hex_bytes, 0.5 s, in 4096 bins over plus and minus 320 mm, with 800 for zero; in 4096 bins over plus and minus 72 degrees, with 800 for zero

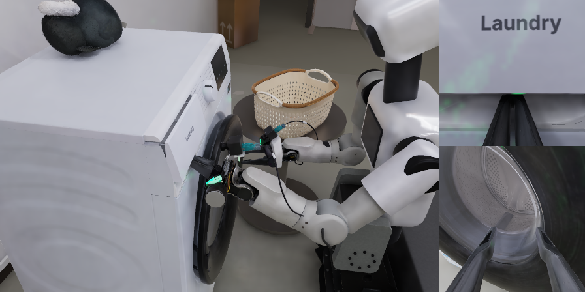R 71 651 918, -99 6 -13, -13 -7 99, 41. L -74 437 619, -90 -39 17, 19 0 98, 0. Camera 1190, 0 56 83, 100 0 0

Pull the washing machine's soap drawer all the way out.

80080080080080080000083E801771803872805FFF
